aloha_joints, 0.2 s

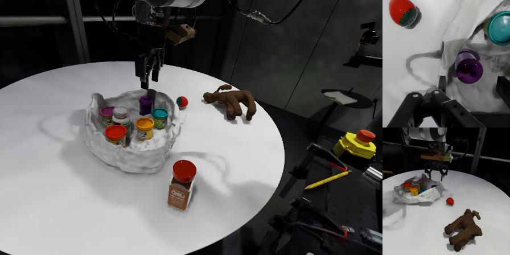R joints 7 42 1 -87 0 132 -15, 705 106 116, 1 2 -100, -39 92 1, 64. Camera 278 477 366, 45 -68 -58, -77 -63 14
[0.123, 0.733, 0.022, -1.526, -0.004, 2.300, -0.269, 0.77]

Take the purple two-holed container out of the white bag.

[0.151, 0.795, 0.005, -1.444, -0.018, 2.260, -0.211, 0.77]
